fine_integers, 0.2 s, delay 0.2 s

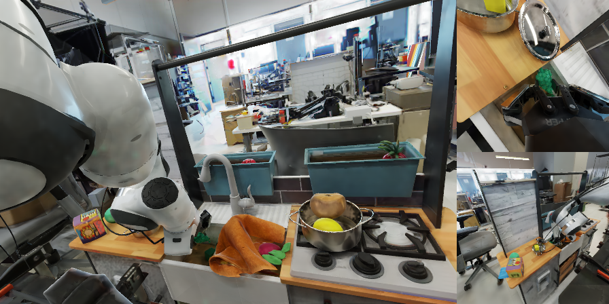R 666 4 73, 53 27 -81, 78 -53 33, 39. Camera 188 -407 537, 85 42 -31, 38 -90 -20
66612,359,7309,25386,15047,9632,3917

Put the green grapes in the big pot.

66398,557,7308,25390,15093,9594,1
